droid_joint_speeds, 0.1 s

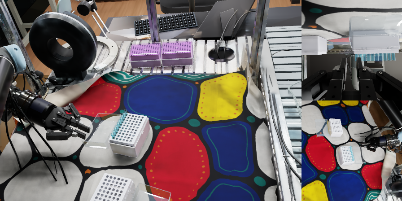R joints 25 -35 49 -45 -137 -21, 583 125 77, -21 -91 -36, 97 -23 3, 20. Camera -1 -248 738, 72 20 -66, 14 -98 -13

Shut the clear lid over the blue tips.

[0.01, -0.02, 0.04, -0.05, -0.02, -0.04, 0.77]
